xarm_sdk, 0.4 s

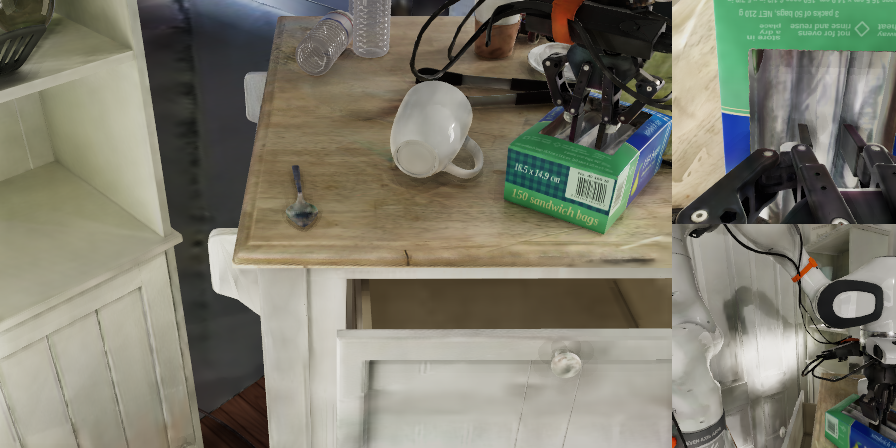R 328 -288 65, 0 0 -100, 100 6 0, 29. Camera 20 538 485, 54 -63 -55, -76 -65 0
arm.set_servo_cartesian([327.5, -288.0, 65.4, 180.0, 0.2, 93.5])
arm.set_gripper_position(276)

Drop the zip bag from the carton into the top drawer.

arm.set_servo_cartesian([328.2, -288.7, 65.7, 180.0, 0.2, 93.5])
arm.set_gripper_position(1)
